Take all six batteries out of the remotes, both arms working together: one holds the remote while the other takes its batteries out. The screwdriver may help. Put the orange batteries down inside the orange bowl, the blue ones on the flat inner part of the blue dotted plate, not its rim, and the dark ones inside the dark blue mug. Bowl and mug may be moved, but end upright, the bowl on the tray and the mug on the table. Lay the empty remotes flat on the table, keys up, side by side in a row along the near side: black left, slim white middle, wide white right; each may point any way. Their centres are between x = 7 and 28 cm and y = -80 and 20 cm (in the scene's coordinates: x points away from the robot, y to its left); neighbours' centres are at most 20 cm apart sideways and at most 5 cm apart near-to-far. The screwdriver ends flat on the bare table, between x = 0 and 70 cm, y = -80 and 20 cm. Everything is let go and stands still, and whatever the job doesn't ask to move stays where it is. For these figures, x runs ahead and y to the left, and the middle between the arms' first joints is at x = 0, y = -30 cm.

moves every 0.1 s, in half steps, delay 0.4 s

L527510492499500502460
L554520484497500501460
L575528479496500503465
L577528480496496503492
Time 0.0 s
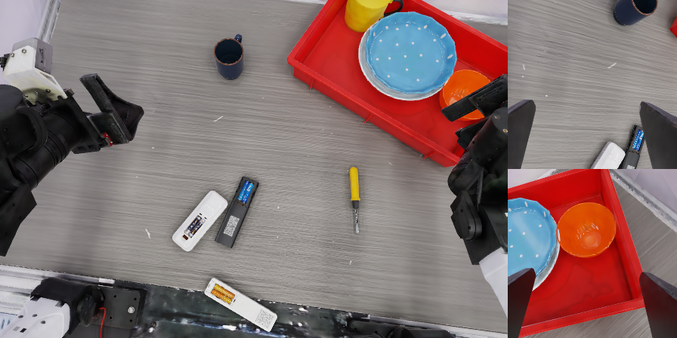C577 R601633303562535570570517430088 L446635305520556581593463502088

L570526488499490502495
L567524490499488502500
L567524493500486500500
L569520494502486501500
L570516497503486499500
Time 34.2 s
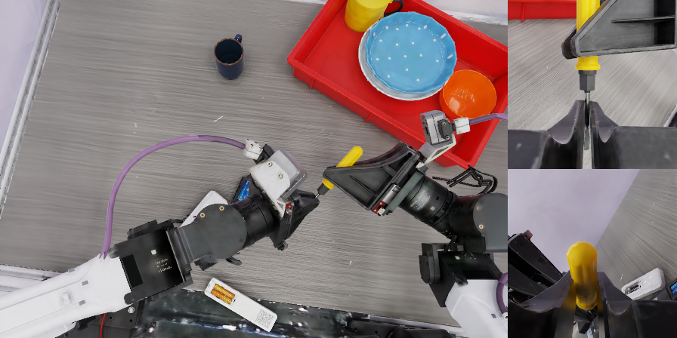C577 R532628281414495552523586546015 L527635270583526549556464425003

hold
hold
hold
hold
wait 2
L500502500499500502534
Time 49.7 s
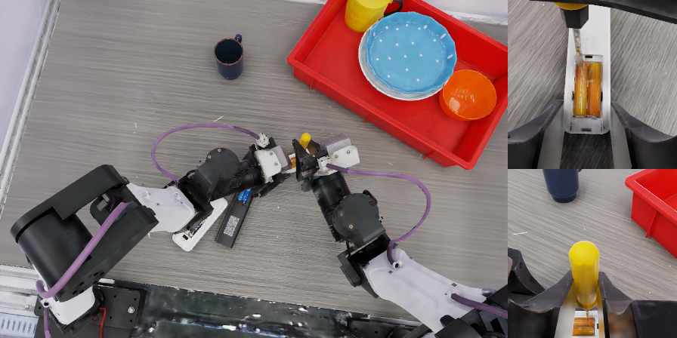C577 R526659302461513591592501539015 L521687295587532538540501408035

R503512499
R504514497
R504514497
R504514497
R504514497
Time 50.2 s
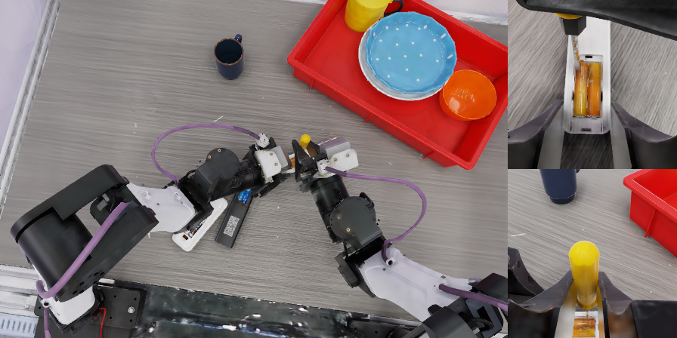C577 R526659302463510592593501537015 L521687295587532538540501408035

R504514497
R504512497
R504512497
R502512496
R502512496
R502512496
R502512496
R507510499
R512506499
R517506502
R519508503
R524506506
R528508506
R530508507497500494490
R530508507497500494490
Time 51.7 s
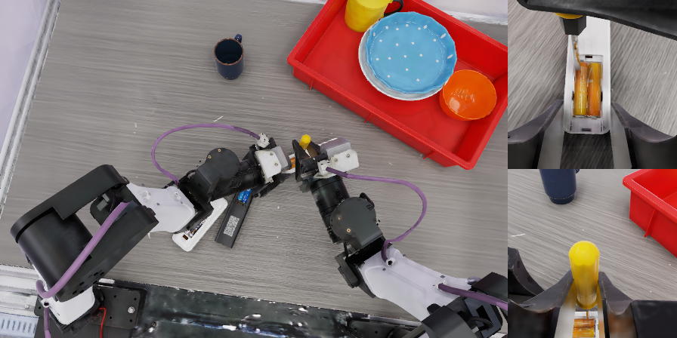C577 R526659302463510592593502537015 L521687295587532538540501408035

R521502507498500495490
R519502506499502493490
R515510501499504493490
R512516499499504493490
R510520499499506493490
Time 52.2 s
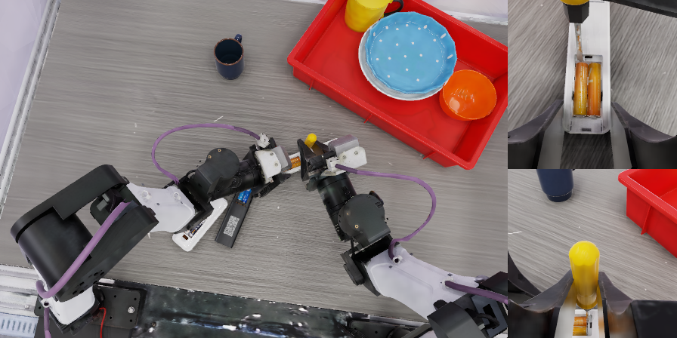C577 R528660302461511591592503539015 L521687295587532537539501408035

R506524497499506493490
R506528497499506493490
R505532496498506492490
R503534495495504493490
R500532496493502492490
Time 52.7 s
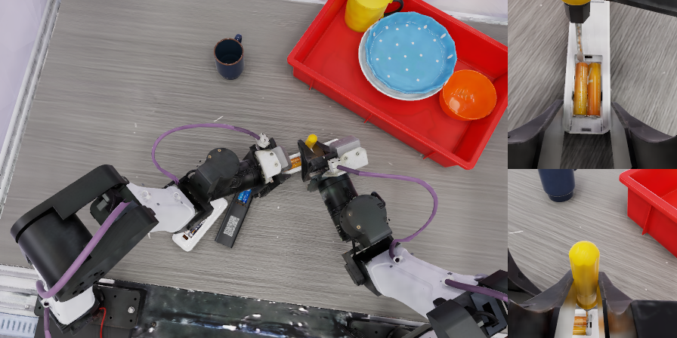C577 R528660302461510591592504539015 L521687295587532537539501408035

R498532495493502492490
R498532495491500491490
R498530495491500491490
R498530495490498493490
R498530495490498493490
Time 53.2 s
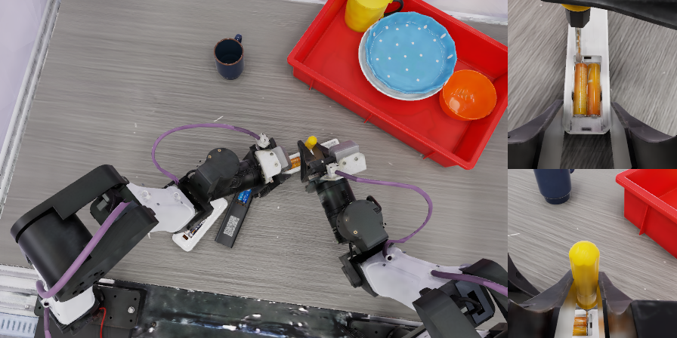C577 R529661302463508593593503537015 L521687295587532537539501408035

R498530495490498493490
R498530495490498493490
R498530495490498493490
R500526496492498493490
R500526496492498493490
R500524496491498495490
R502524496491500495490
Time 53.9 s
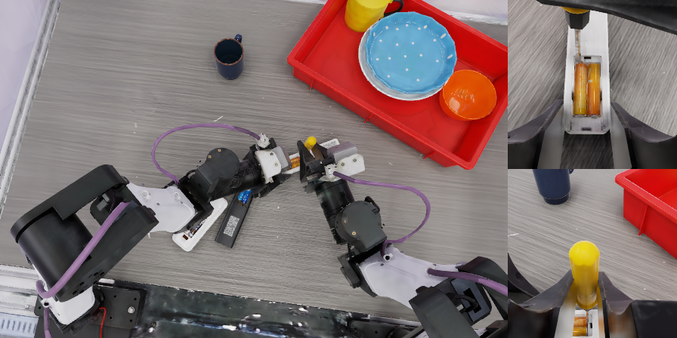C577 R528661302464507593593502536015 L521687295587532537539501408035

R502524496491500495490
R502524496491500495490
R502522496491500495490
R502522496491500495490
R502522496491500495490
R500522496491500495490
R500520496491500495490
R500520496493500496490
R502520496493500496490
R502520496493500496490
R502520496493500496490
R502520496493500496490
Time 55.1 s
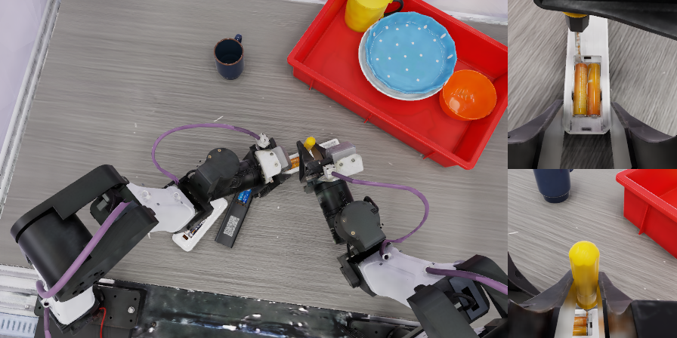C577 R528662302463508593593501537015 L521687295587532537539501408035

R502520496493500496490
R502518496493500496490
R502518496493500496490
R502518496493500496490
R502518496493500496490
R502518496493500496490
R502518496493500496490
R508514502491498513490
R517510507487498529490
R528512511482500542490
R531514510479498552490
R524514506482498542490
R520516504481498540490
R519516503482498538490
R520516502483500536490
R520516502483500536490
R518516501481498535490
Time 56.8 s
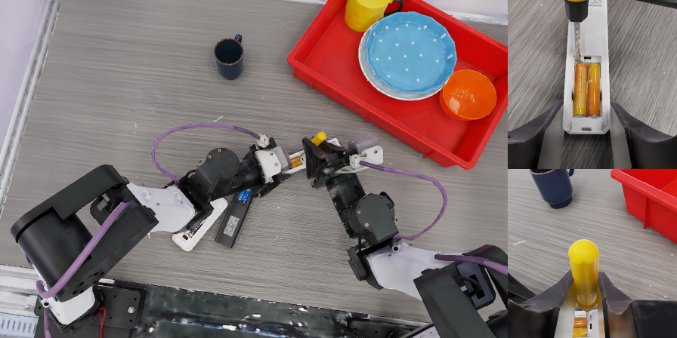C577 R532663304461507592591521537015 L521687295587532537539501408035

R518518501481498535490
R516516500482498533490
R508514498485498524490
R503512495490498515490
R502502496497498505490
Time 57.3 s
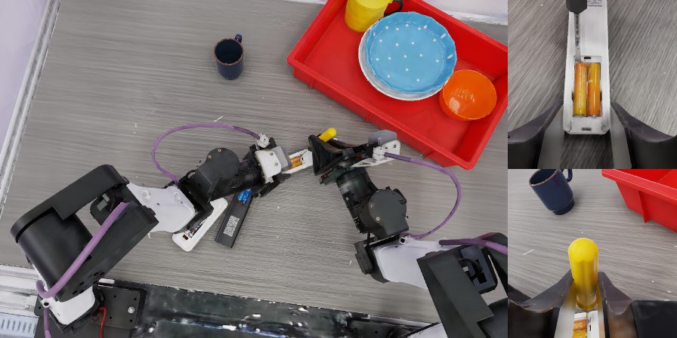C577 R536664306461505592585539534015 L521687295587532537539501408035

hold
R502498496
R502498496
R500498496
R498498495
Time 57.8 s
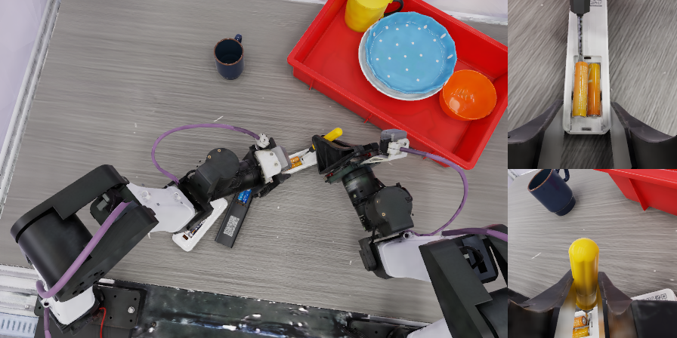C577 R538667306461507592580553529015 L521687295587532538539501408035

R497498496
R497498496
hold
hold
hold
hold
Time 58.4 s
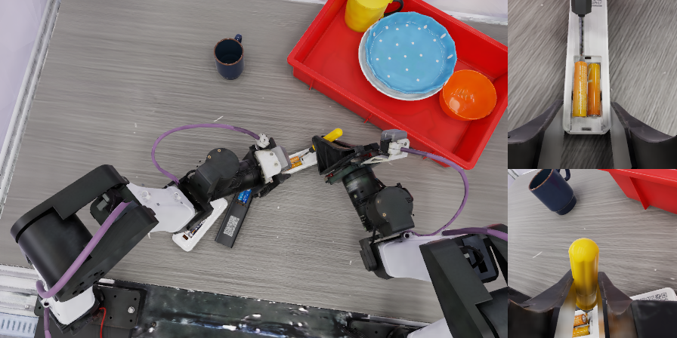C577 R538667306460507591579553530015 L521687295587532538539501408035

hold
R501480507503500495490
R500462513504500488490
R495444513511502476490
R491430513515502467490
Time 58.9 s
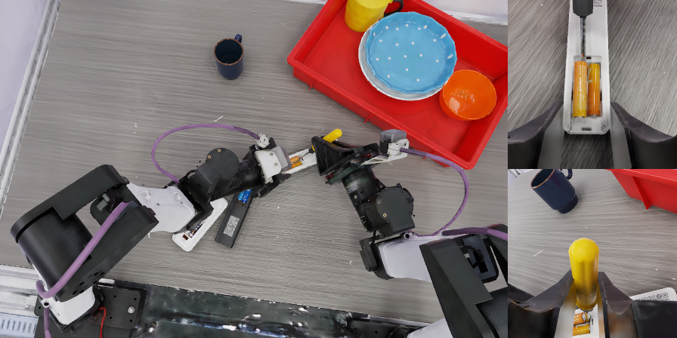C577 R537667306459507591579552531015 L521687295587532538539501408035

R483418511525504459490 L497500505
R475406512530506457490 L495500509
R467402510537508456490 L493500512500494500490
R464398512541508458490 L492500514500492500490
R471404512538510473490 L492500514500492500490
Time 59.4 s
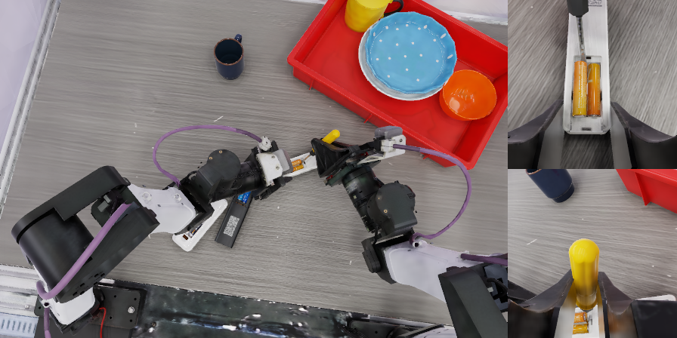C577 R536666304458515589585542533015 L522687293588532535536500407035

R479408514533510489490 L492500514500492500490
R486410513531512501490 L493500512500494500490
R487412511530512507490 L493500512500494500490
R485414508530512512490 L493500512500494500490
R485416503529510513490 L493500512500494500490
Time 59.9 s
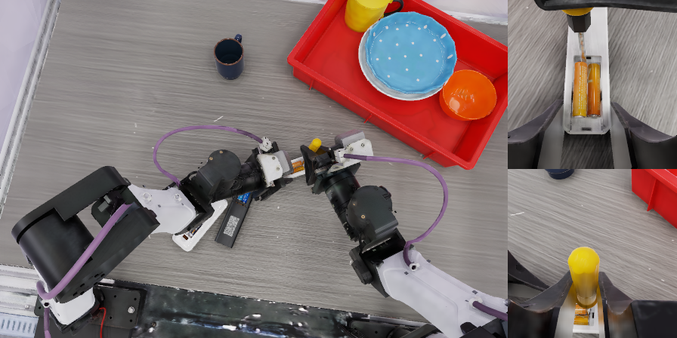C577 R530663300459523588591508540015 L522687292589532534535500406035

R488416505527510517490 L493500512500494500490
R490422506525508520490 L494500511
R489426508526508523490 L494500511
R488428509525508525490 L494500511
R489434512523508524490 L494500511
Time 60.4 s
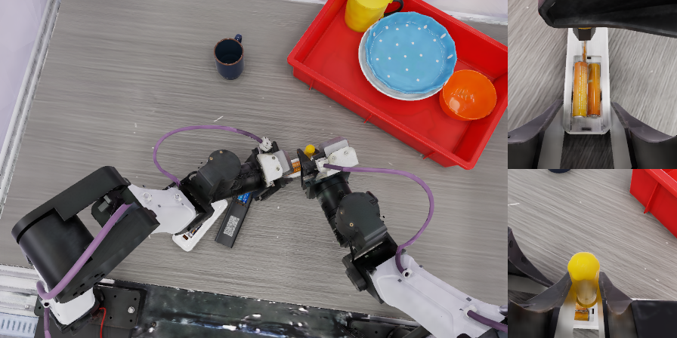C577 R528663298462524589592497540015 L522687292588532534536500407035

R488440514522508526490 L494500511
R490442515521508525490 L496500507
R491442513520508527490 L498500504
R492442511518508526490
R492442511516508525490
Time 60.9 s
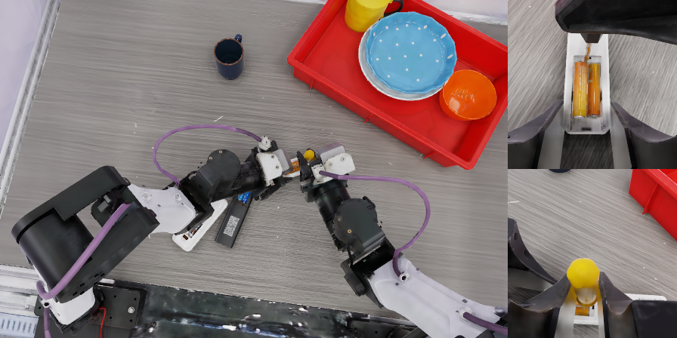C577 R528663297462522590592494540015 L522687293588532535537499407035

R492442511517508523490
R492442511517508523490
R492442511517508523490
R492442511517506523490
R492444511515504522490
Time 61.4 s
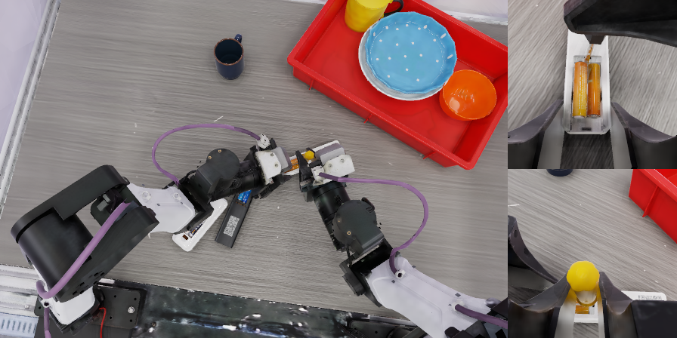C577 R527663298462520590592494540015 L521687294588532536538499408035

R492446511516502520490
R491452509514500517490 L503500495
R491456509514498512490 L506500489
R493464508511498508490 L509500484500508500490
R498466508511500506490 L515500476498512499490
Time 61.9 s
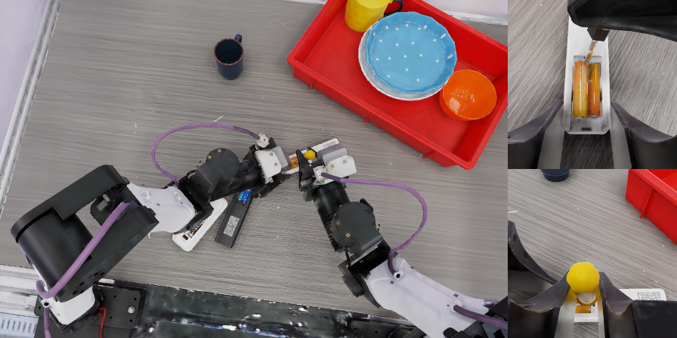C577 R528662298465518592593497536015 L521687295587532538540500408035

R498470508510500503490 L516500475498514499490
R501474507508500502490 L516500475498514499490
R501480507506500501490 L515500476498512499490
R501488507 L512500477498512499490
R500494504 L510500482498510499490
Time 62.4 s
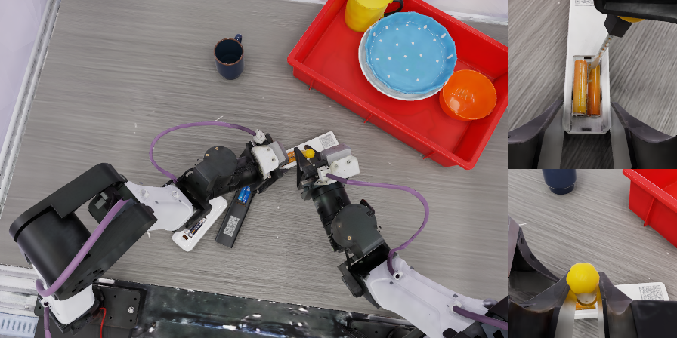C577 R526659298464514592593501536015 L519687298585532542544501410035

R500498504 L510500482498510499490
R500498504 L509500484498508499490
R500498504 L507500488498506499490
R498498504 L505500491
R498498504 L504500493
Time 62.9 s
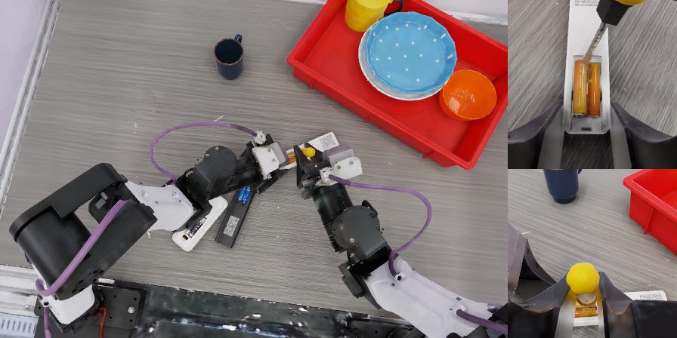C577 R526657298463511592593501537015 L520687297585532541543502410035

L503500495
hold
R502504501
R503504499
R502504501
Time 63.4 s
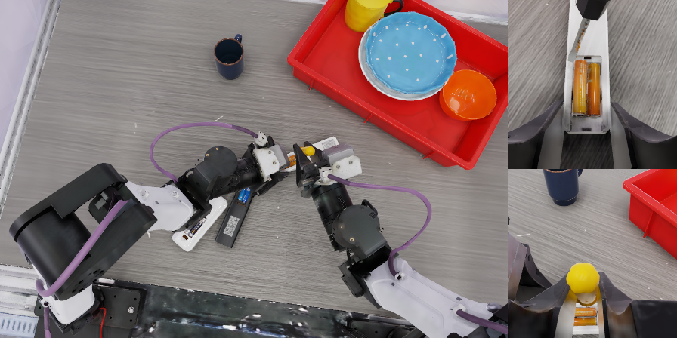C577 R526656299463510592593501537015 L520687296587532538540501408035

R500504500
R501504498
R500504500
R502504501
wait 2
R500504500493500496490
R500504500483500493490
R501504498478500490490
R502500496473500490490
R504508493469500490490
R505524491465500488490
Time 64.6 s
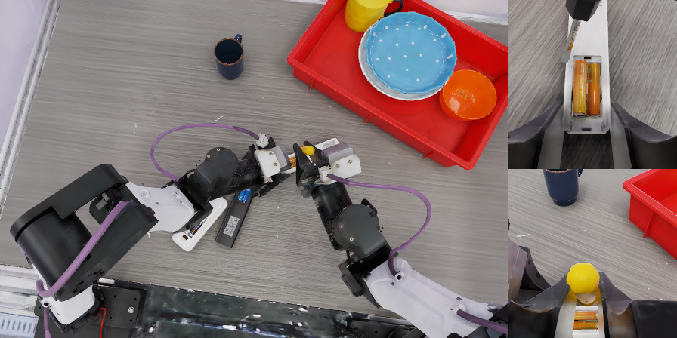C577 R526656299463511592593500537015 L521687295587532537539501408035

R506530489464498487490
R507530488462498486490
R507532488467500489490
R507532488474500493490
R506530485481500497490
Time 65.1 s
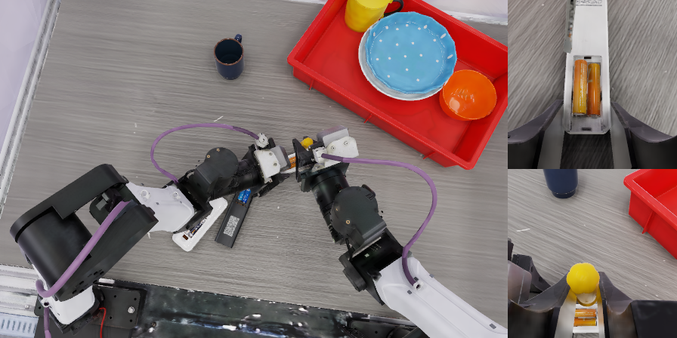C577 R525653300464523590593499537015 L521687295587532537539501408035

R505524487487500500490
R504514493493500501490
R503506495
R502504496
R502504496
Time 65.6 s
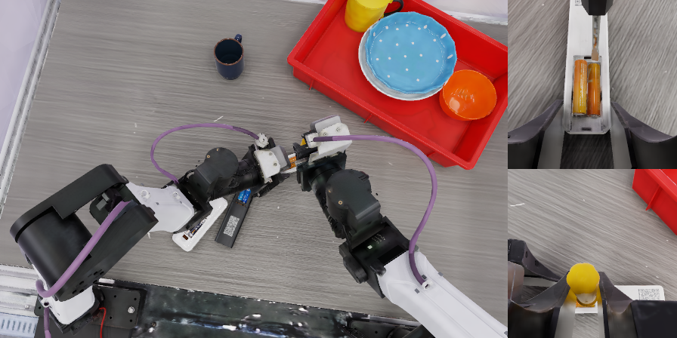C577 R525657300465538586593499538015 L521687295587532537539501408035

R502504496
R502502496
hold
hold
hold
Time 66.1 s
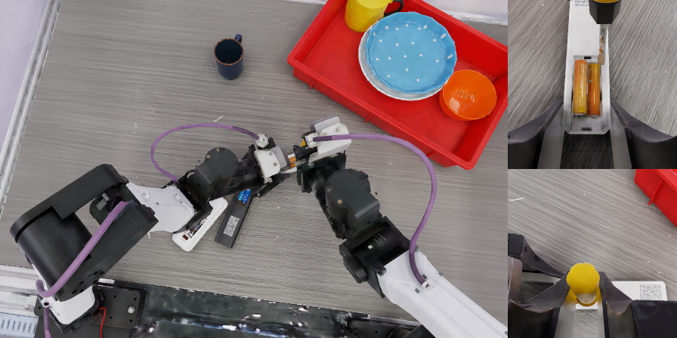C577 R525657299465539585592499538015 L521687295587532537539501408035

hold
R501506498
R501514498
R501520498
R501524498
R501528498
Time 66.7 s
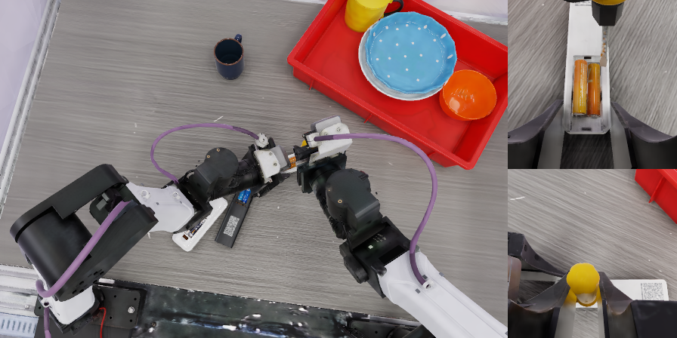C577 R526658299465540585593500538015 L521687295587532537539501408035

R501532498
R501534498
R502530496
R501524498
R501522498
R501520498
